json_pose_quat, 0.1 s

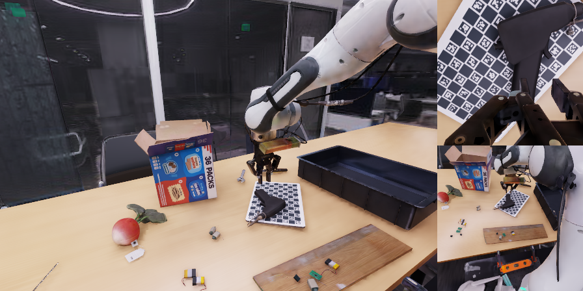R 662 -26 111, -6 -4 -100, 15 99 -5, 33. Camera 106 480 506, 83 -46 -32, -49 -87 -2
{"arm": {"position": [0.662, -0.026, 0.111], "rotation": [0.028, -0.076, -0.996, 0.022], "gripper": 0.033}}

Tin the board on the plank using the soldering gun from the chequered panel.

{"arm": {"position": [0.666, -0.032, 0.093], "rotation": [0.035, -0.072, -0.996, 0.036], "gripper": 0.034}}
